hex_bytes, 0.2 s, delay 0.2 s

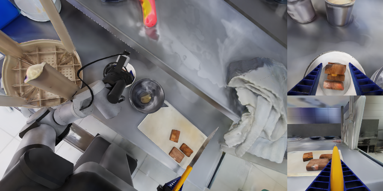R 308 684 -284, 65 -18 74, 75 0 -66, 19. L 26 665 251, 28 67 69, 92 0 -38, 63. Camera 760, 18 97 17, 98 -18 0

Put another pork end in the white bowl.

800800800800800800FFF82E7FE7D380684480F62E
